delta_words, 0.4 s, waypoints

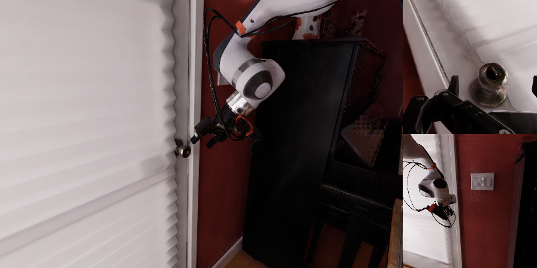R 4 268 694, -64 76 9, -60 -43 -68, 88. Camera 410, 1 31 95, 100 -3 0

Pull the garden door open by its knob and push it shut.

R left 26 down 10 away 9 tipnear 1 cw 1 tipleft 3
